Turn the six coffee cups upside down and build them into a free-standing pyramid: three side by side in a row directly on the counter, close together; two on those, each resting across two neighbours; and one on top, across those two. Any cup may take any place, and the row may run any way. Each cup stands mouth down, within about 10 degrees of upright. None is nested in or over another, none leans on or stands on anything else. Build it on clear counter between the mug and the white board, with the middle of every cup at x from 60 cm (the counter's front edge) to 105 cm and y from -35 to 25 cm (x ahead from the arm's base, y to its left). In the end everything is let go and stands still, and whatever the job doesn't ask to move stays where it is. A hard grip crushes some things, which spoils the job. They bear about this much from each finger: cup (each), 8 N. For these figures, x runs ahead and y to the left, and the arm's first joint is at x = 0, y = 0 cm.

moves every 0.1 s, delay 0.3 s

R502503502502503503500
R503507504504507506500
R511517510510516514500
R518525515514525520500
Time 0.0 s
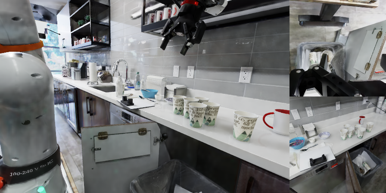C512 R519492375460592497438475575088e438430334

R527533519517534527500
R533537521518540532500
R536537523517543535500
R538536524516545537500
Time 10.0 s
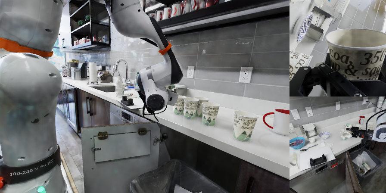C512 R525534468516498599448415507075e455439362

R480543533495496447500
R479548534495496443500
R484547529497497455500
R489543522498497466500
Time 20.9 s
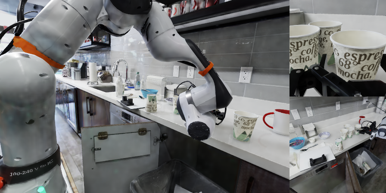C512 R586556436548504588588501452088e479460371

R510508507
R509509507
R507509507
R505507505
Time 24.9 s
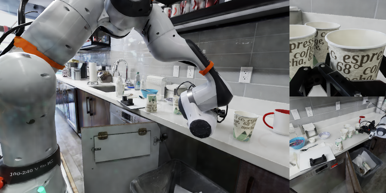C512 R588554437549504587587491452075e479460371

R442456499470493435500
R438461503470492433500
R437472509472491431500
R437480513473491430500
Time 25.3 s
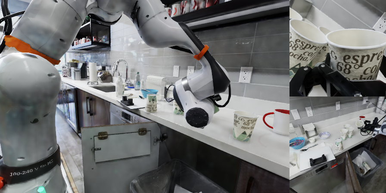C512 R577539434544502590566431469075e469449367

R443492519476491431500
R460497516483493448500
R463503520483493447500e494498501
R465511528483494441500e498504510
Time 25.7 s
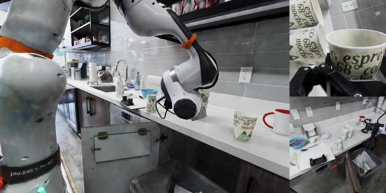C512 R561533437536500593515401494075e461442363

R462516535482494435500
R470514531487495449500
R470525536488496446500
R472533539488497441500
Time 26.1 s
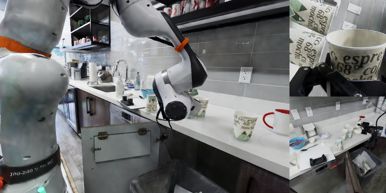C512 R547535444527499596453412512075e458441364

R481530533491499452500
R480539536491499453500
R480543538491499451500
R484544538493500456500
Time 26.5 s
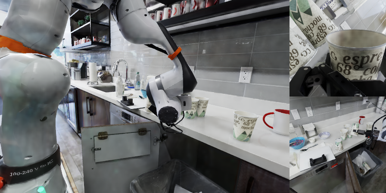C512 R538541452521498598419443516075e458444368

R488545537494500464500
R496538531496501477500
R502530524498501486500e496532538
R507518517500502491500e496524528
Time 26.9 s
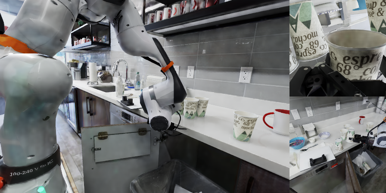C512 R528552461517497598403483516075e458450378

R509510512500502493500
R510505509500501494500
R510501506501501495500
R510500506501502495500
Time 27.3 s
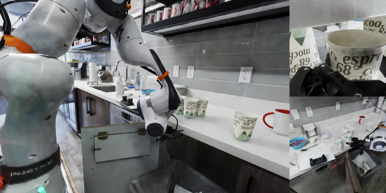C512 R525560466516498599401495516075e458456386

R509500506501502496500
R507502506500501497500
R504502505
R502502502
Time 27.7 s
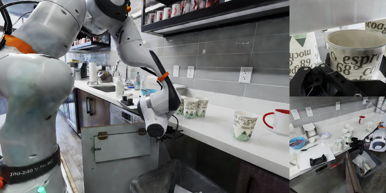C512 R526560466517497598402497517075e457457388

hold
hold
hold
hold
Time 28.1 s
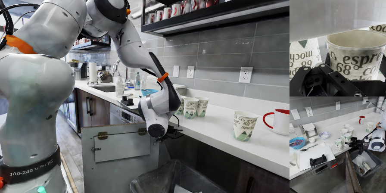C512 R528561468517497598402500517075e457459390

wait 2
R500502499
R501505499
R501509498
R501513498
R501514499e499514513
R502513500e498514513
R501510501
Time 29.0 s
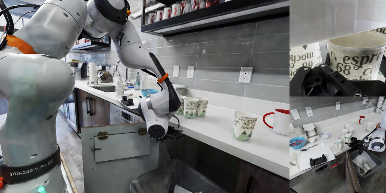C512 R528562468518497598402500517075e457460390

R500507503
R500504503500499501513
R501501503500500501513
R501501502500500502510
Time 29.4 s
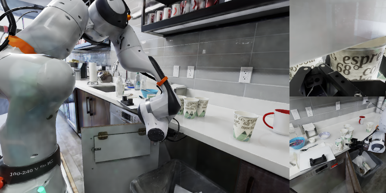C512 R528565467518497598402500518075e457463393

R501502501e494505507
R498501497500499502500e494503506
R495500492
R493495481500499502500
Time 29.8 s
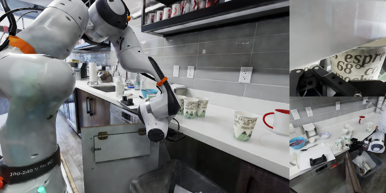C512 R528565467518497598402500518088e456463393

R492491470501499504500
R490484459502499516500
R486479453504498528500
R490473450507498547500
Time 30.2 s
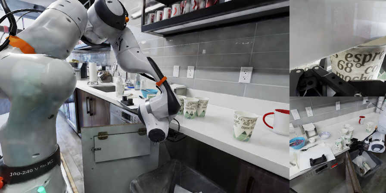C512 R528565466517497598402500517088e455464394

R494469447510499561500
R505464449512499571500
R513464455512499572500
R511471468509498555500
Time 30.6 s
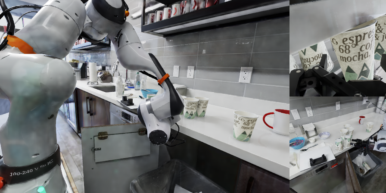C512 R528562453516499599409462515088e457459389

R515474475507498555500
R509482484505497541500
R515482485505497547500
R513485488504497537500
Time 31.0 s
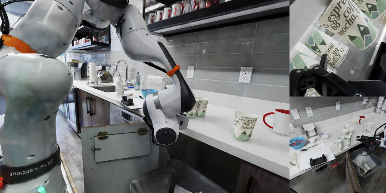C512 R533555443516499599444418508088e461452379

R522485486504497545500
R518488488503497537500
R524487485503497545500
R519490487502497537500
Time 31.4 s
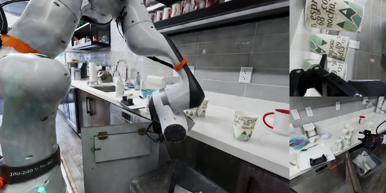C512 R539550438515499599489401501088e464450374

R524490487503497545500
R519492490502498536500
R524493489503498545500
R519496491502498537500
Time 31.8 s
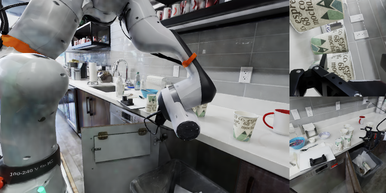C512 R546547435513500599530405496088e466450371

R523499492503497546500
R518502494502497537500
R522503494502498546500e517506487
R516503496501498536500e515504488
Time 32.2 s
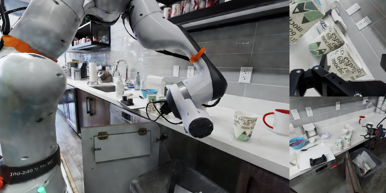C512 R552544432512501599561421493088e469450369

R518503497502498544500
R520503498503499550500
R517503503503499546500
R514504507502500537500
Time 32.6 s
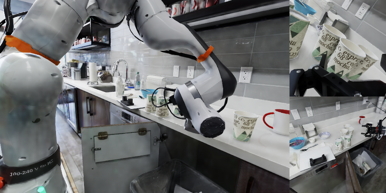C512 R558544431511502599587452491088e472452368

R507504508501499523500
R503503508500499513500
R502502504499499506500
R503501501499500503500
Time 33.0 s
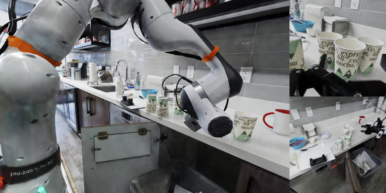C512 R563544432511502599599492490088e475454368

R503500499
R503500498
R503500498
R503500498
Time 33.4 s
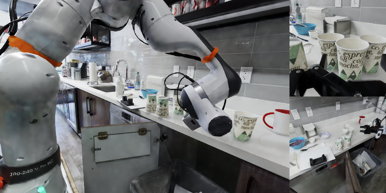C512 R562545434509502600600499491088e475454368

R502499498
R500498498
R498498498
R497497499
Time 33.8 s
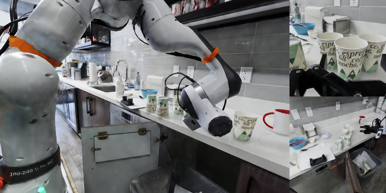C512 R564545434510503599599500490088e476454368

R497497500
R498498500
R498499500
hold
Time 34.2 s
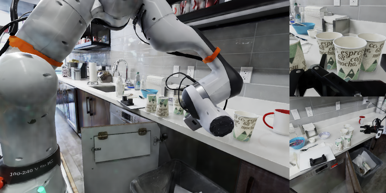C512 R564545434510503599600500490088e476454367

hold
hold
hold
hold
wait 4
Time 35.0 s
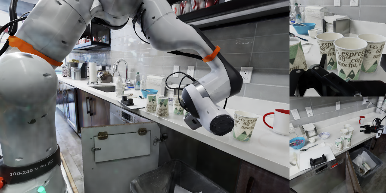C512 R563545434510503599600500490088e476454367

hold
R502504505500501500500
R505509509500502499500
R508517519499503499500
R512523528500505499500
R515528537500505499500
R516532544499504498500
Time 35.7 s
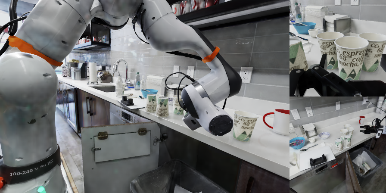C512 R563546435510504599600501490088e476454367

R517531547499503498500
R518529548499503497500
R518524545500503497500
R517520541500503497500
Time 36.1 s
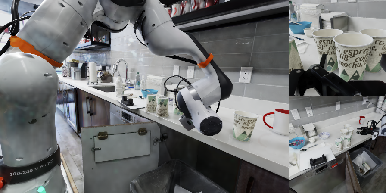C512 R564552445514504599599503486088e476457371

R516515534500502497500
R515511528501502498500
R513508520
R512507515
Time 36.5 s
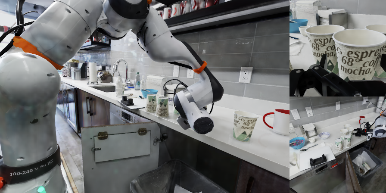C512 R565556456515505599599502485088e477462376

R511507510
R511507508
R510507507
R510508506
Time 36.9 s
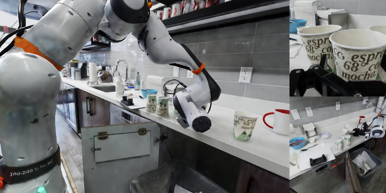C512 R566556460516504599599502484088e477463378

R509508506
R509508506
R507508506
R505506505
R503503502
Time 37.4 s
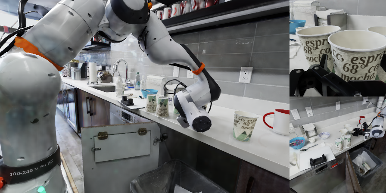C512 R567556461516504599599501484088e478464378

R502500500
R501498498
R501498498
R500498497
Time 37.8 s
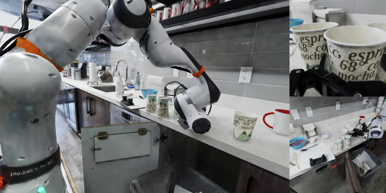C512 R568558463517503599599501483088e478467380

R499498498
R498499499
R498499499
R498499500
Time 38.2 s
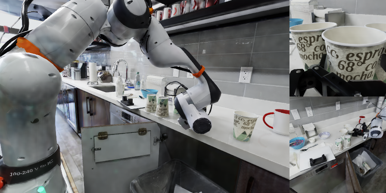C512 R569558462517503598599501483088e478467380

R498499502
R499499504
R499499505
R501499506
R502499504
R503499503
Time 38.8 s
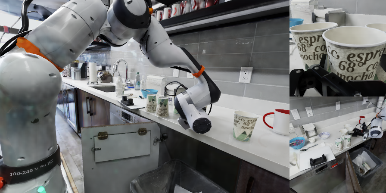C512 R568558463517503599599501483088e478467380

R503499502500500500486
R503498501500500500486
R502499501500500500490
R502499500
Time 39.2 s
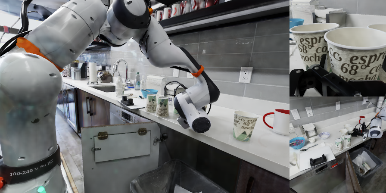C512 R568558464516503599599500483086e478467381

R502500500
R502500500
R500495497
R499491493500499500500
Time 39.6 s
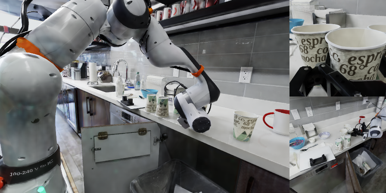C512 R568558464516503599599500483074e478467380

R497481485499498496500
R494471477499498491500
R488462469497497477500
R481457463495496464500
R470455464493495447500
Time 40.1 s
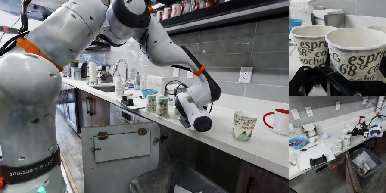C512 R570556462517503598599498483075e478466380

R461455467492495436500
R451461477491495428500
R444466485491494425500
R441473494491494427500
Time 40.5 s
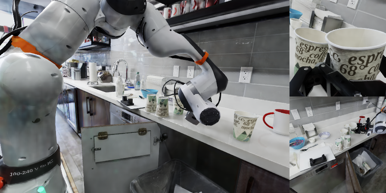C512 R570543453516503599588454487075e473457375

R449480497493495444500e475472479
R449482501493495443500e475474478
R450481507493496439500
R458484507495497451500
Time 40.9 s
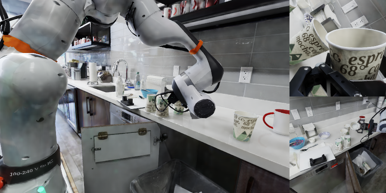C512 R559535451514501599538408496075e466449372

R455481514494498446500
R454479522494498441500
R462483518496499451500
R460480525496499446500
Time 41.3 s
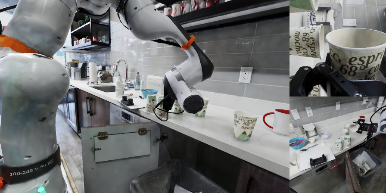C512 R550531454511500599492400501075e461445369

R459482529496500438500
R458483533496500431500
R466488525497500446500
R465497524497500448500
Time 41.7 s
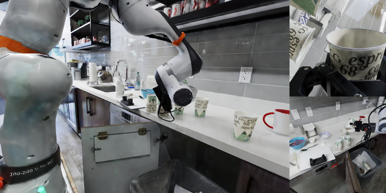C512 R540526462508499600443418504075e455442367

R464505522498501447500
R464513519498501453500
R464520517499501462500
R472522511499501476500
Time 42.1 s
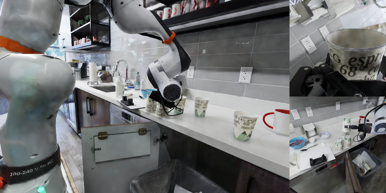C512 R530524472506498600408461505075e450440367

R480521506499501485500
R488514502500500491500
R493507499501500494500
R495502499502500495500
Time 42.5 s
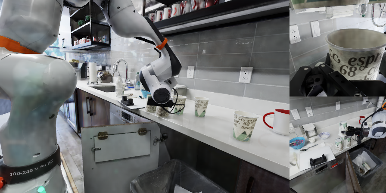C512 R521528477506498600400493505075e448441370

R495500499502500495500
R495500499502500496500
R495500499502500496500
R495500499502500497500
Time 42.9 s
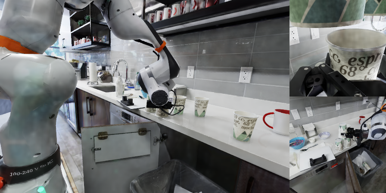C512 R520531478506499600400496506075e448442372

R496500498
R498500498
hold
R502499499
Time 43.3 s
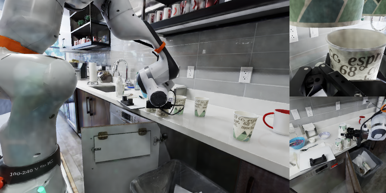C512 R518531478506497600400499506075e448442372

R502499500
hold
hold
hold
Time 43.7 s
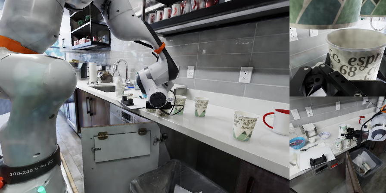C512 R518531477506497600400500506075e448442372

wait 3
R501504499
R502508498
R502513497
R501518496
R501518498
R500516499
R500512500e497508514
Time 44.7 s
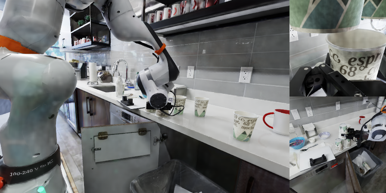C512 R519532477506497600400499506075e449442372

R500508500e496506513
R500505500500500499514
R499503501499500499514
R499501501499500499510
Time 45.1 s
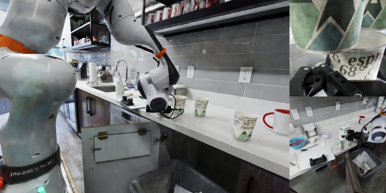C512 R519536476506497600400499506075e449444375

hold
R498501496
R498502492499499500500
R497499482
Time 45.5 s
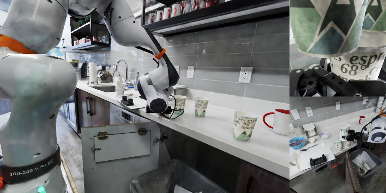C512 R519536476506496600400500506088e449445376

R496497473
R494493463499498507500e495487480
R492488456499497514500e495482470
R496486451500495531500
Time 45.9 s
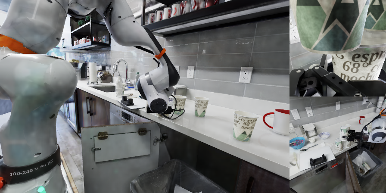C512 R520537474507496600400500507088e449444375

R500486448501494545500
R509489448500493558500
R509493460500494547500
R514496462499493551500
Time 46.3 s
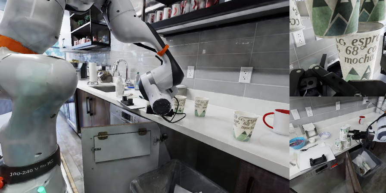C512 R522535462505499600402478505088e449442371

R508498474499494538500
R516502476497492546500
R515503484497493536500
R524506483495491545500
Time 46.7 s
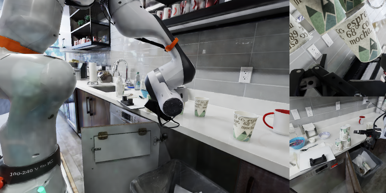C512 R526533451502499600420440501088e452440366

R520508488495492536500
R527513491493491545500
R522513496493492536500
R528516499491490545500
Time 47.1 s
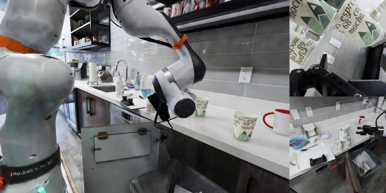C512 R531532445498500600449414499088e456441366

R521515501492491536500
R527518503490491546500e532526513
R521517503491492537500e527522509
R528517503489492546500
